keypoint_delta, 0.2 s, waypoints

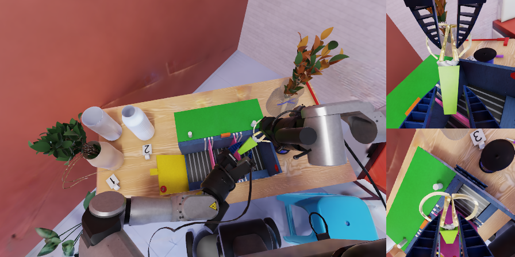R 222 636 224, -6 93 35, 68 30 -67, 29. L 159 687 184, 61 30 73, 67 30 -68, 45. Camera 895, -5 93 37, 100 5 0

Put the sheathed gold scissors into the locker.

R501499502522509482482491521 L498501500503503496497501502
